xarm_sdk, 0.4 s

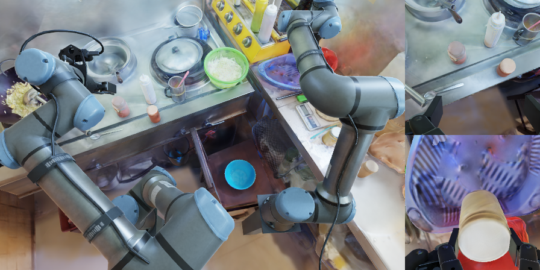R 717 -546 167, 1 -20 -98, 100 9 0, 54. L 372 359 368, 46 -2 -89, -2 -100 1, 88. Camera -134 25 999, 46 -2 -89, -5 -100 -1
right.set_servo_cartesian([716.7, -545.8, 166.7, -179.8, 11.5, 95.0])
right.set_gripper_position(521)
left.set_servo_cartesian([371.6, 358.8, 367.9, 179.6, -27.7, -1.2])
left.set_gripper_position(850)

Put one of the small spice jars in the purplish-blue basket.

right.set_servo_cartesian([723.0, -545.9, 156.8, -179.9, 11.6, 101.1])
right.set_gripper_position(132)
